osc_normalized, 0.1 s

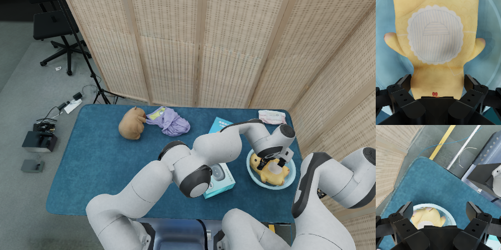R 189 -517 314, -2 -3 -100, -60 80 -1, 85. L 406 -391 90, 0 0 -100, -83 55 0, 85. Camera -93 -3 1186, 54 2 -84, 8 -100 2

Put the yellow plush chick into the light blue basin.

[0.000, 0.000, 0.000, 0.000, 0.000, 0.000, -1.00, 0.001, 0.000, 0.082, 0.000, 0.004, 0.001, -1.00]
